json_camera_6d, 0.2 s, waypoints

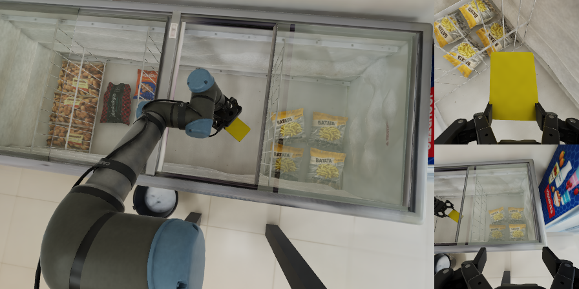R 455 193 276, 11 -38 92, 99 14 -6, 87. L 51 -99 852, 34 30 89, -67 75 0, 65. Camera 741, -7 -9 -99
{"right": {"position": [0.455, 0.193, 0.276], "rotation": [0.110, -0.912, -0.395, 0.988, 0.145, -0.059], "gripper": 0.087}, "left": {"position": [0.051, -0.099, 0.852], "rotation": [0.665, 0.593, -0.453, -0.666, 0.746, -0.001], "gripper": 0.065}}

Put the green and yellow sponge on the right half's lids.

{"right": {"position": [0.455, 0.193, 0.276], "rotation": [0.110, -0.912, -0.395, 0.988, 0.145, -0.059], "gripper": 0.088}, "left": {"position": [0.016, -0.111, 0.765], "rotation": [0.737, 0.497, -0.457, -0.564, 0.826, -0.012], "gripper": 0.052}}
